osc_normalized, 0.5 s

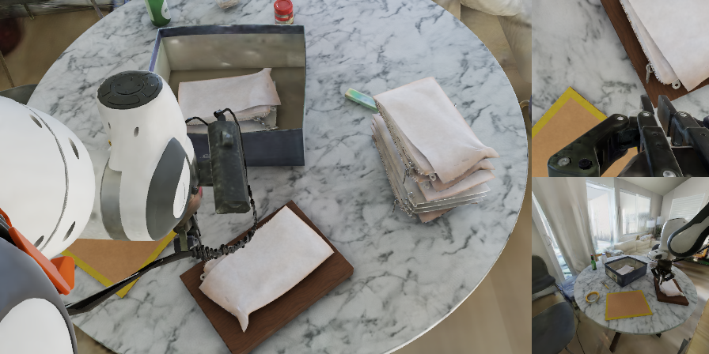R 374 9 116, 0 0 -100, -98 -18 0, 14. Camera -10 -192 869, 55 10 -83, 5 -99 -9

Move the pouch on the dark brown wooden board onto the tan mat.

[-0.014, 0.003, -0.215, 0.000, 0.000, 0.000, 0.68]
